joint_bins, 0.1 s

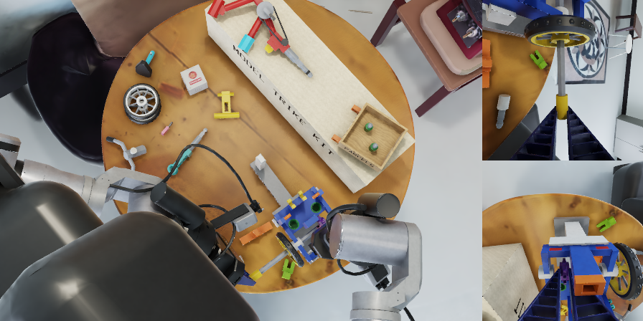R joints -35 -25 43 -77 -41 73 47, 329 -98 128, 0 10 -100, -100 10 1, 13. L joints -1 23 -54 -89 40 26 60, 156 -70 114, 23 -69 -68, -7 -71 70, 15. Camera 166 -33 1312, 11 12 -99, 74 -67 0

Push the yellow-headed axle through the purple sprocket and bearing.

128 128 128 128 128 128 128 0 126 128 128 129 130 128 128 0
